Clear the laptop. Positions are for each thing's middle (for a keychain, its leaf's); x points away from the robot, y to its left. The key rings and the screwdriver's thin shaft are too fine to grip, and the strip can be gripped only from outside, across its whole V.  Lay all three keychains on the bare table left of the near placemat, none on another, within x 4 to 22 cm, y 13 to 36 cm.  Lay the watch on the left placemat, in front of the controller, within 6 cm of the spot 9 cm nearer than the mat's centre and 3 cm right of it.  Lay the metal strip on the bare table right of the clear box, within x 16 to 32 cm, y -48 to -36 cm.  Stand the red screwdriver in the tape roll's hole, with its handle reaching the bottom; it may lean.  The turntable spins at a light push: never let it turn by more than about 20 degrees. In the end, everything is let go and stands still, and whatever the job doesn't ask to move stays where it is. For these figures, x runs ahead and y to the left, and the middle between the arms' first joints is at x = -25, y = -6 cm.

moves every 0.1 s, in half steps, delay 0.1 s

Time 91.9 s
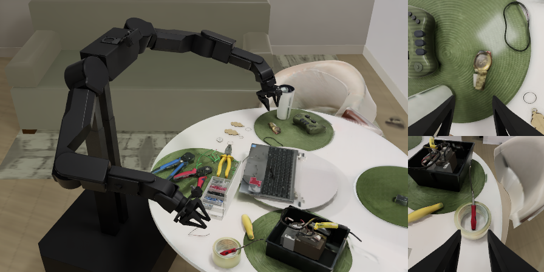C534 R507774528580553471466500406033e396727547 L587783727529594481413517454046e510709768

done
